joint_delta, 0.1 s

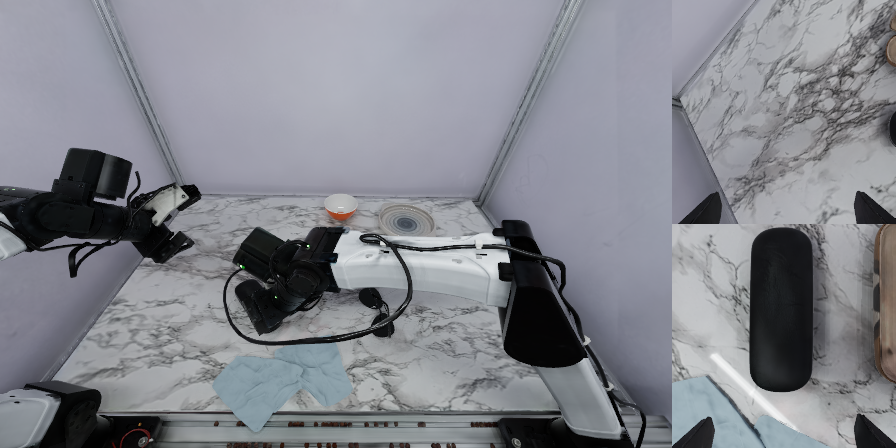R joints 71 131 115 -47 7 29, 201 118 99, 28 38 -88, 66 -74 -11, 83. L joints -10 65 55 -37 1 36, 319 337 202, 68 -13 -72, -57 -71 -41, 81. Camera -94 0 571, 77 -1 -64, 0 -100 1

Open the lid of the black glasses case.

R502493499517503500501 L500500500500500500501
